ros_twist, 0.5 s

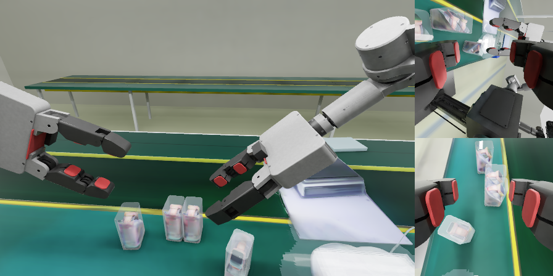R 525 -20 207, 8 71 -70, 99 -10 1, 106. L 515 228 300, 0 -88 -47, 1 -47 88, 106. Base. Head 0 26. Camera 124 2 579, 90 0 -45, 0 -100 -1

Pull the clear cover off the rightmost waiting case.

right_twist: {linear: {x: 0.000, y: 0.000, z: 0.000}, angular: {x: 0.00, y: 0.00, z: 0.00}}
right_gripper: {position: 0.106}
left_twist: {linear: {x: 0.000, y: 0.000, z: 0.000}, angular: {x: 0.00, y: 0.00, z: 0.00}}
left_gripper: {position: 0.106}
cmd_vel: {linear: {x: 0.050, y: 0.007}, angular: {z: 0.000}}
head: {pan: 0.00, tilt: 0.00}
